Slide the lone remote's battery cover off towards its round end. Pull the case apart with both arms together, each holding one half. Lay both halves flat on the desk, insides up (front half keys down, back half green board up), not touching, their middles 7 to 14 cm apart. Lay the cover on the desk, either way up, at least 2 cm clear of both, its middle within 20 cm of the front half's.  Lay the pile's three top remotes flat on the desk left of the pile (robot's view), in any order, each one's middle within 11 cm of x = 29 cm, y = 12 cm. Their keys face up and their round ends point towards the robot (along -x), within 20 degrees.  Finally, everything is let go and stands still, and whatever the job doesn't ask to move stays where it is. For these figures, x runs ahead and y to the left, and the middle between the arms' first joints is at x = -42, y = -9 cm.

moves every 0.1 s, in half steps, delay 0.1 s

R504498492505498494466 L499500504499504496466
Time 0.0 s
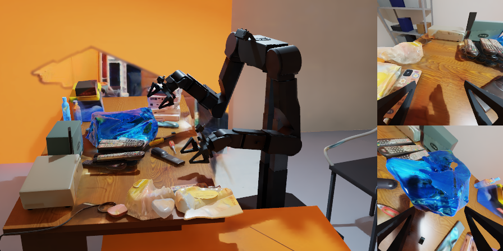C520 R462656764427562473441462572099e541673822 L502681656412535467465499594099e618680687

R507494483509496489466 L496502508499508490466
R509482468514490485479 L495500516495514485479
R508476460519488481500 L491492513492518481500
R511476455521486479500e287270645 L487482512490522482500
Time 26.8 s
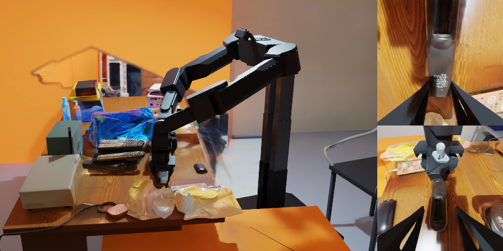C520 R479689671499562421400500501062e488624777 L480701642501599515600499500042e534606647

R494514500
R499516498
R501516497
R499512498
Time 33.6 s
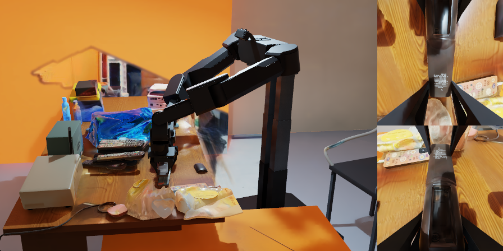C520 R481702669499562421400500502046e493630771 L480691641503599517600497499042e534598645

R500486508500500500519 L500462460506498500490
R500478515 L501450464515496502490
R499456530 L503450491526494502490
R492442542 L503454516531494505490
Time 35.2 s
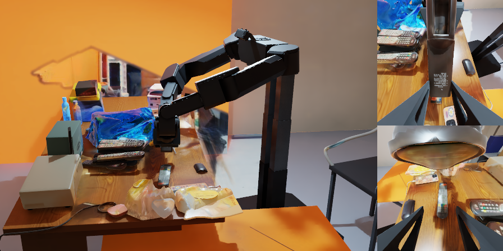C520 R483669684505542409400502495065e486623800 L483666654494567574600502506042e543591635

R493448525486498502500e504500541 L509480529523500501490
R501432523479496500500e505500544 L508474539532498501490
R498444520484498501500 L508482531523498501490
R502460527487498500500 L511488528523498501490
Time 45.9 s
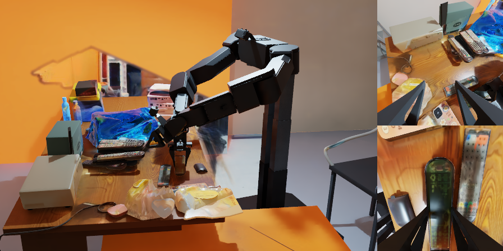C520 R496699670500597475400500499044e496625756 L470656630430566528535498593061e571587617

R511522496 L491500505495498497500
R511518496 L492500507
R510512497 L492498515
R509506495 L494498514
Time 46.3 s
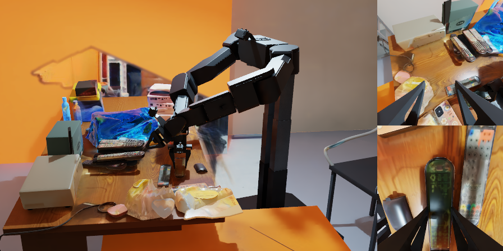C520 R496701671500597475400500499044e497626755 L469656628430567525533500594061e570587617

R509504495 L493498513
R511504495 L495498512
R511504495 L495498510
R509504495 L497498505
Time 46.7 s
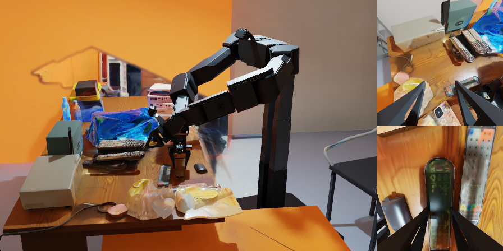C520 R497701670500597475400500499044e497626755 L469656630430567526535500594061e570587617

R504504499
hold
hold
hold
R500500500502500499520 L495502512499498498500
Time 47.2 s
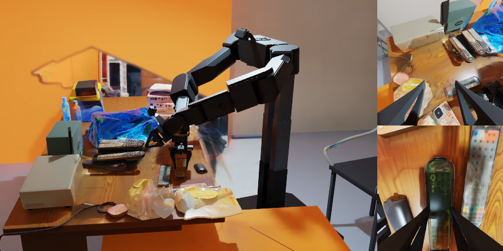C520 R498702670500597475400500498044e498626755 L468656630430567526535500594061e569587618

R500500500502500499520 L488504523
R501480497500500500517 L479506548501498496500
R502460499 L472510559500496494500
R501434502 L472508565500500494500
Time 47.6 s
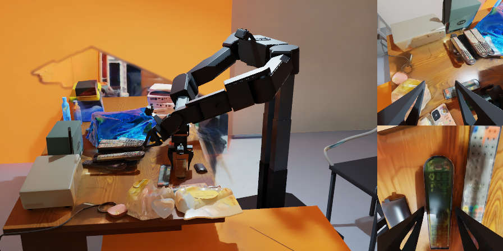C520 R499701670500597477400500498062e497625755 L465657635431569521530501595061e565587619

R494414506494498500500 L475508560501500496500
R481418512492500500500 L480506544501498497500
R474434537491502499500 L483506539501496496500
R479444555489500499500 L481508541501496496500
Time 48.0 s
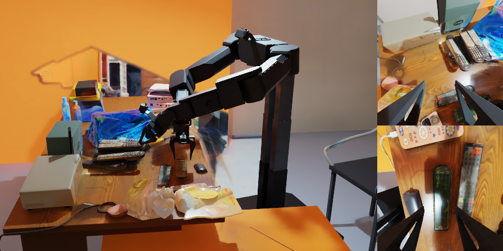C520 R499690671501597474400500497062e494622759 L461658644433572520529500596061e560587622

R478444563487500500500e466502594 L479508548501498496500e475520514
R476444566485500500500e472502599 L478508551501498496500e474522516
R483448562483498499500 L477512549501498497500
R490460568486496496500 L483522547500498494500
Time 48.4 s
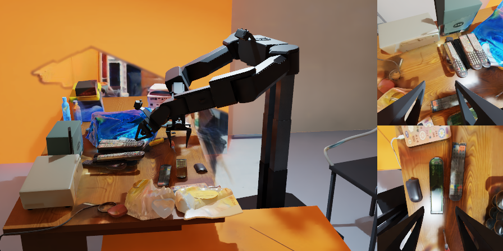C520 R495679683501594465400499496062e488621777 L455658652434574517525501597061e554588626

R488462571487498498500 L484520549502496493500
R486456571487500498500 L481518548502496493500
R488458571487498498500 L483520547503498495500
R488458569486498496500e500502596 L482520543503496495500
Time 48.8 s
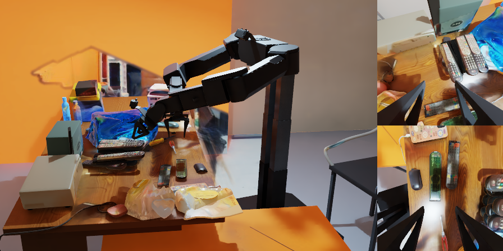C520 R492673694501591458400499495062e485620791 L451659660436576515524501597061e548589630

R486456571486500496500e505502597 L483522539502494493500
R488458569486502496500 L480518538500494494500
R486458571487500498500 L478518536500494494500e473528527
R486456571485498500500 L477518534501492496500e473530527
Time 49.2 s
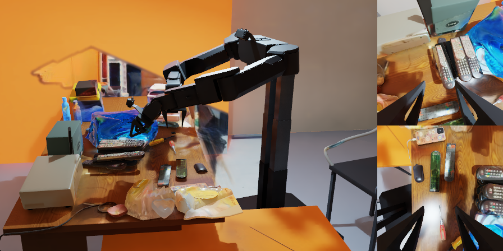C520 R490666705504587450400500494062e486619808 L448661670439578513522501598061e542590636

R487458573487500500500 L476520530501492497500
R487458573487500498500 L479520534502494493500
R486456571487500498500 L477518532502492493500
R484460572487502500500e530490583 L474518531501492496500
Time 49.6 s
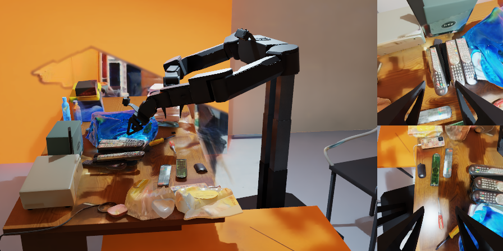C520 R488658717505581442400500492062e489616823 L443662678441580511519501598061e536593642

R484460572487502500500e534490582 L477522532500492494500
R486460571487500498500 L478522532502492493500
R484456570487500500500 L478522532502492493500e476526537
R478456572487502500500 L479526527501492496500
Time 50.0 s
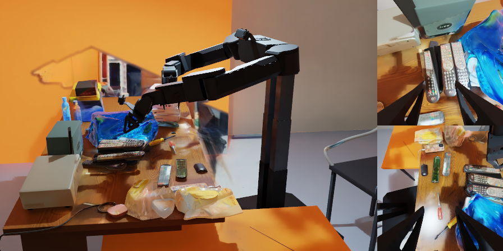C520 R486652730507576435400500490062e494613838 L439663686443582509517501599061e530594650

R484458572489502499500 L479532525501492496500
R483462566489502499500 L484534522500492494500
R489474547494502500500 L488526508501492496500
R489480539496504499500 L497532497501494497500
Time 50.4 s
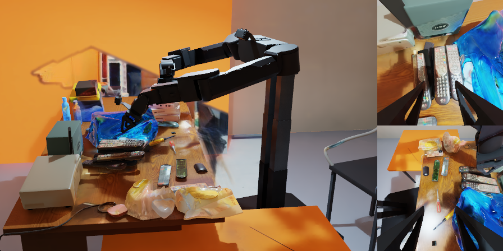C520 R483645741507570429401500490062e500608849 L435666694445583507514501599061e526597658

R494478535493502498500 L502538485501494497500
R489478539 L502540487501494497500
R488482535496502501500 L501534491
R491484526e517498522 L501530496
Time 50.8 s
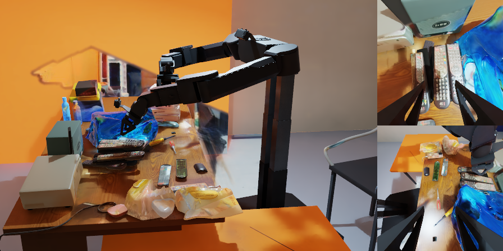C520 R483641746508567426401500489062e503606853 L434669693445583506512501599061e525599659

R488490523 L502526493
R489490520497504499500 L503526491
R490488522 L503526491
R487488527497504499500 L503528491
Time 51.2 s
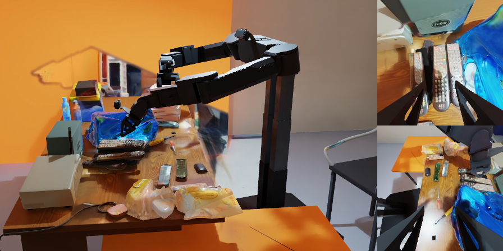C520 R482640748509566425401500488062e505606855 L434671694445583506512501599061e525600660

R489488526 L504530492
R488490523 L503528491
R490492516 L503524491
R493492513 L503520489
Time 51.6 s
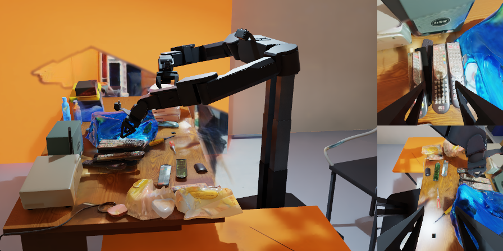C520 R482639750509565425401500488062e506605857 L434672694445583506512500599061e525601660

R493492511 L503518491
R493492511 L503518491
R494494508 L504514492
R497496505 L503508495
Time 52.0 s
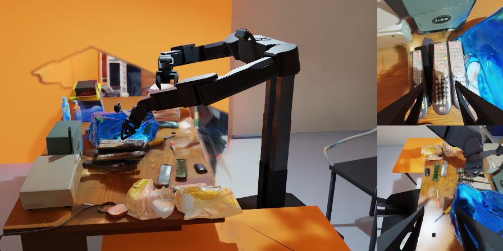C520 R481638751509565424401500489062e506605857 L435674693446584506511500599061e525602661

R499496503
hold
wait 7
L499510498
L500520500
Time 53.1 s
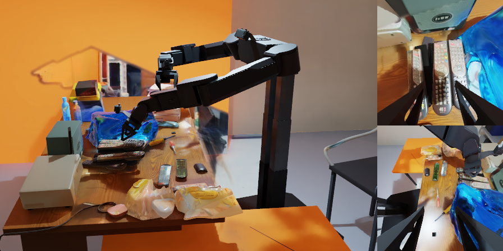C520 R481638752508565424401500489062e507604858 L435675693445584506511500599061e525603661

L501530502
L500528508501500502500
L500524513
L502514514
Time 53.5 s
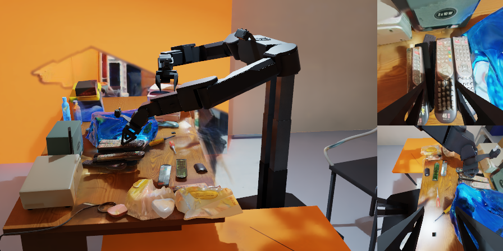C520 R481638752508565424401500489062e507604858 L435680691445583505510500600061e525606661

L500512513
L497512511
L500516513
L502514514
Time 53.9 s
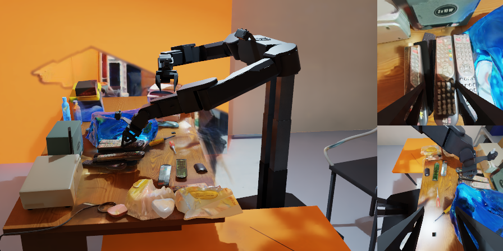C520 R481638752508565424401500489062e507604858 L435682691444583505510500600061e525607662

L500510513
L499512511
L501512510
L505510509
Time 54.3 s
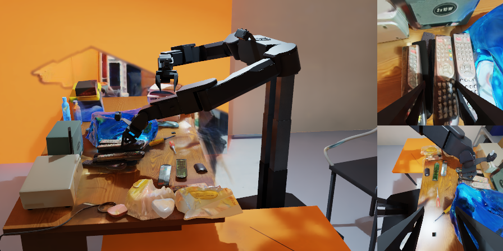C520 R481638752508565424401500489062e507604858 L434683692444583506510500600061e525608663

L504510507
L504508507
L504508507
L504508507
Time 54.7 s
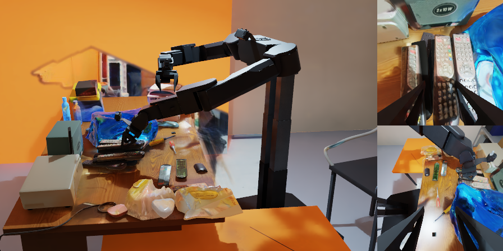C520 R481638752508565424401500489062e507604858 L434683692444582506510500599061e525608663

L504508507
L504506505
hold
hold
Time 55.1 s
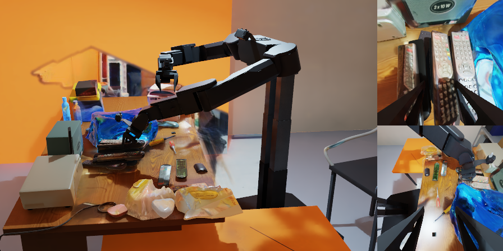C520 R481638752508565424401500489062e507604858 L435685693444583506511500599061e524609663

hold
L499494498
L500490500
L498486501
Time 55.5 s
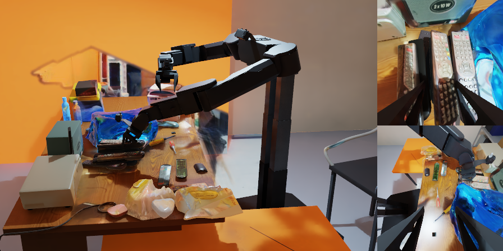C520 R481638752508565424401500489062e507604858 L435685693445583506511500599061e524609663

L498480501
L497474503
L495472506
L493468504
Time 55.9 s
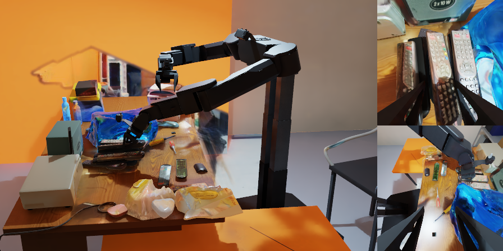C520 R481638752508565424401500489062e507604858 L436685694446584505510500599061e524609663

L490464501
L490466501
L492472500
L491476499
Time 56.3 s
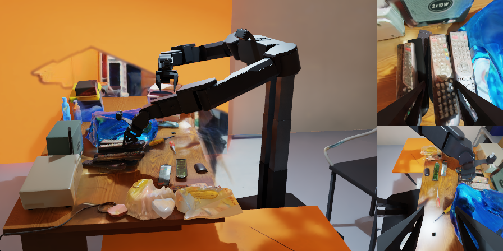C520 R481638752508565424401500489062e507604858 L436684695446584505511500599061e524608663

L491476499
L491476497
L493480498
L496488495
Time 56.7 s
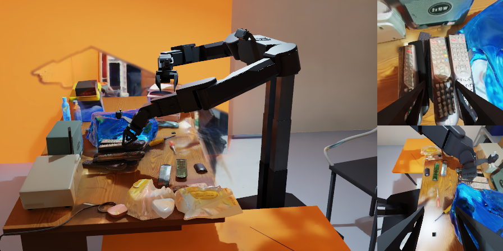C520 R481638752508565424401500489062e507604858 L435681695445583506512501599061e524607663

L500496494
L500498492
L498496494
L500496500
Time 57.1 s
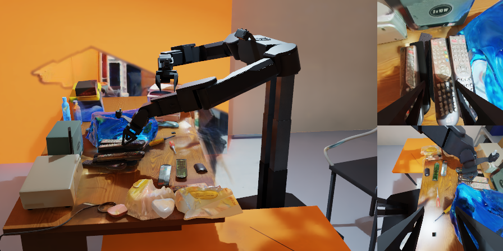C520 R481638752508565424401500489062e507604858 L435681694445583506511501599061e524607663

hold
hold
hold
hold
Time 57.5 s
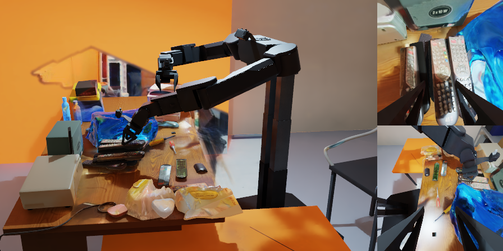C520 R481638752508565424401500489062e507604858 L435681695445583506511500599061e525606662

L516498499500498508500
L534498500502500514500
L565502507504504520500
L576504510503504524500
L567520527505510511500
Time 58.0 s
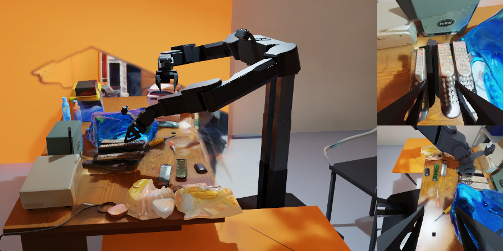C520 R481638752508565424401500489062e507604858 L441676691431572504507502600061e530607653

L560522532505510509500
L547510523501504516500
L557516516502504514500
L545524509502504508500e531540478
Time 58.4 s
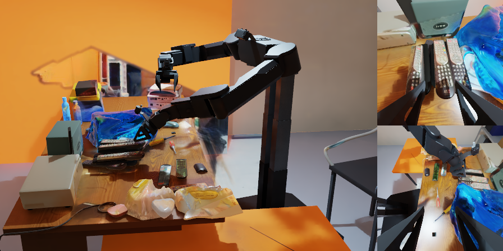C520 R481638752508565424401500489062e507604858 L450677693424564506510501600061e536612646

L531526513504504505500e524540489
L521528512504502507500
L519532509502502508500
L518532505502500506500
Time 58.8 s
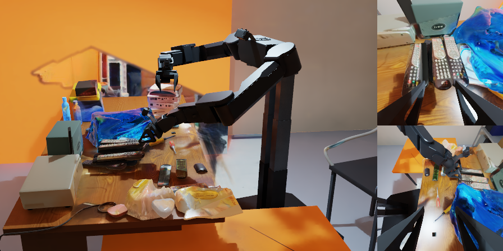C520 R481638752508565424401500489062e507604858 L453678694420559509511500599061e540617643

L516526504
L514526506501502502500
L510524505500502506500
L513532502499500504500
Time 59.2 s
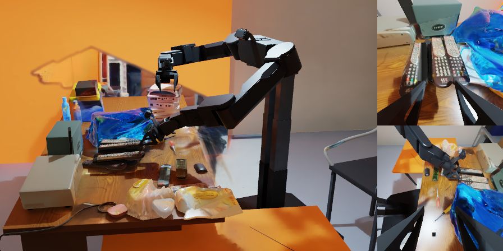C520 R481638752508565424401500489062e507604858 L454680695417555509511500599061e542620643

L513530502
L509522501
L506514500
L504514501
